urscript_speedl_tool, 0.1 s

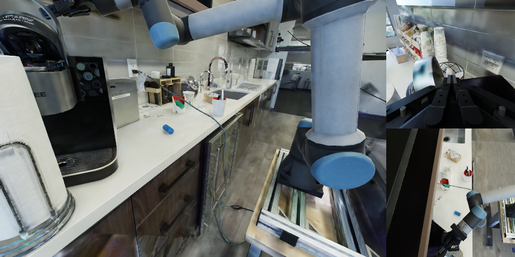R -356 -91 478, -91 35 -24, -26 0 97, 1. Camera 334, 2 40 92, 100 -5 0

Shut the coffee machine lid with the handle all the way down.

speedl(in_tool([-0.039, -0.154, -0.015, 0.00, 0.00, 0.00]), a=5)
rq_move(254)
